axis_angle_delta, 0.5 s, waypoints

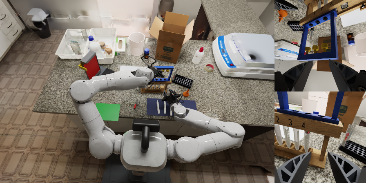R 493 -177 83, 92 26 -29, 31 -94 14, 35. L 513 -70 314, 73 -40 -55, 45 89 -6, 44. Camera -166 30 1079, 54 3 -84, 8 -100 1

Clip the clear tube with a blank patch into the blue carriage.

right position: -1.7 -1.1 -0.2; rotation: -0.59 -0.03 0.81 21.0; gripper: 3.4
left position: 1.6 0.1 2.4; rotation: -0.12 0.04 -0.99 21.0; gripper: 4.5
